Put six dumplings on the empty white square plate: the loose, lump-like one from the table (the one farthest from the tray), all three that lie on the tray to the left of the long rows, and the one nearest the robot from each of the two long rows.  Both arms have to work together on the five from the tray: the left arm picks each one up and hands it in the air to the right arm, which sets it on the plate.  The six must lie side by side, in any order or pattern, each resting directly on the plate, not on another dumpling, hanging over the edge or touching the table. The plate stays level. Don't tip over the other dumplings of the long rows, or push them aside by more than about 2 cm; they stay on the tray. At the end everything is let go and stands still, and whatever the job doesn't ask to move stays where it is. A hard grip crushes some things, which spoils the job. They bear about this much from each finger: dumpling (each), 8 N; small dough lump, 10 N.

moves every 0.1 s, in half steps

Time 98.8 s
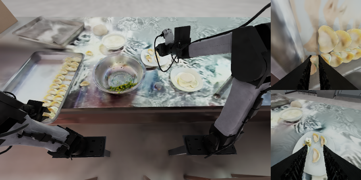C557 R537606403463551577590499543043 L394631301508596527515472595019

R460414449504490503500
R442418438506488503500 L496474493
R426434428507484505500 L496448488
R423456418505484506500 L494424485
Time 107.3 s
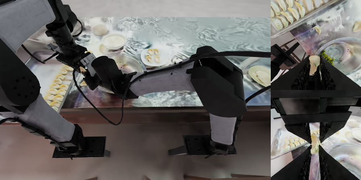C557 R443592338421527555558505582019 L438594340501600500546500589033

R527494488 L482500509502500499512
R555484480499502498500 L465500516
R578468472 L454500524
R556424482505504509500 L462500518
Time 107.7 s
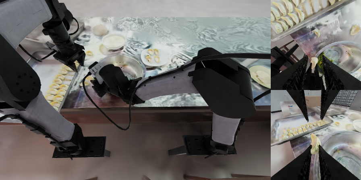C557 R451602334423536553557503582019 L434594343501600501546499589039

R551400511507504512500 L462500513
R556412538506506508500 L459496508
R576444555502508499500 L447494510
R565458547503508496500 L459496504
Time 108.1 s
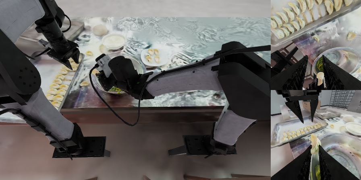C557 R459595339424534555560504580019 L427593347501600503546497589039

R564462543502506495500 L461496495495502498500
R563464539501504493500 L460494489492502497500
R574464547500504491500 L451490488492500497500
R563460542502504495500 L460494485490500498500
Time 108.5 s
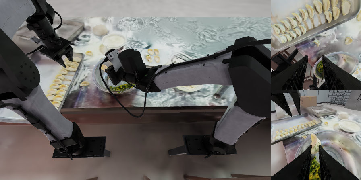C557 R468596347428538557563503578019 L420591349500600504545496589039

R564462541503504494500 L481498481490502498500
R564466536503502492500 L498502479489502497500
R574468542501502488500 L500502479489502497500
R562462537503502492500 L499502480492500497500
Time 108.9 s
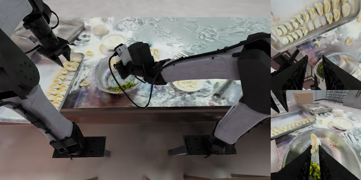C557 R477596355431543559565501576019 L419591348501600503547497588039

R562462537503502492500 L500502482492500497500
R562464535503500492500 L499502485492498497500
R571462544502502490500 L500502487495498498500
R561456538503502494500 L501502493
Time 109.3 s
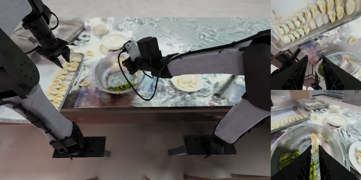C557 R487599362436549559567499574019 L418591346502600500547499588039

R556450538503502494500
R554444539504500495500
R563438551506500495500
R551434545507502496500
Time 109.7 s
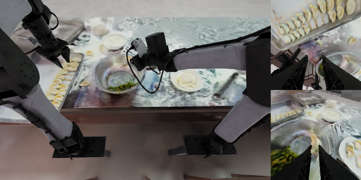C557 R497601369440554559569498572019 L418591346502600500547499589039

R551436545509502495500
R552440543506500495500
R561446552505500493500
R553448545505502493500
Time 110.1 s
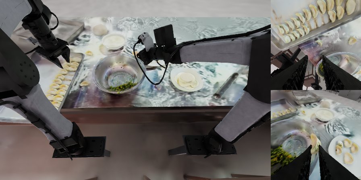C557 R506598377443555561571496570019 L418591346502600500547499589039

R553458545504502491500
R554470542501500488500
R560476550498500488500
R555482544499500489500
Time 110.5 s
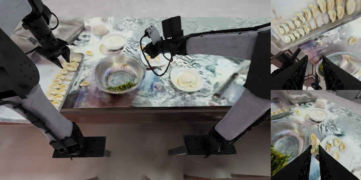C557 R515595384447557563573492568019 L418591346502600500547499589039

R555490541496500488500
R554492539495500487500
R561488552497500486500
R554484542499502489500
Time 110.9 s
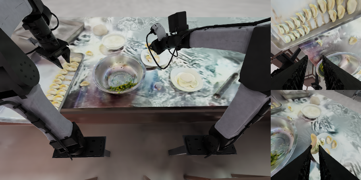C557 R524596392452561563574490566019 L419592346502600499547500589039

R554490539497500490500
R554498539496500488500
R563500551495500487500
R554498539496502488500
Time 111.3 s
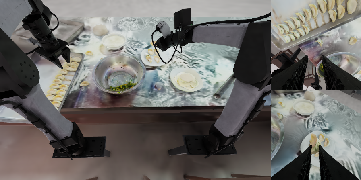C557 R533599400456564563575487565019 L419592346502600499547500589039

R551510532496500488500
R546524528497500490500
R548532536497500490500
R544524531498500492500
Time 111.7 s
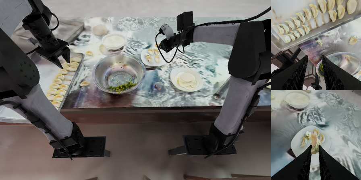C557 R540606404461568562575486564019 L419592346502600499547500589039

R532516526
R516508517
R507508517505498497500
R507510517
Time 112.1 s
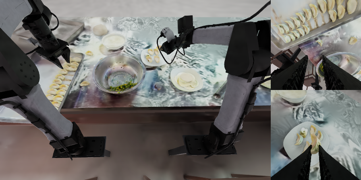C557 R543611406462569561575485564019 L419592346502600499547500589039

R509512513
R510510511
R511512508
R513514507
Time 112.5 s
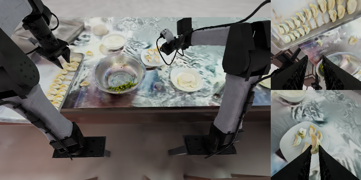C557 R543613408462568562575484564019 L419592346502600499546500589039

R514518504
R514518504
R511512503
R508506503
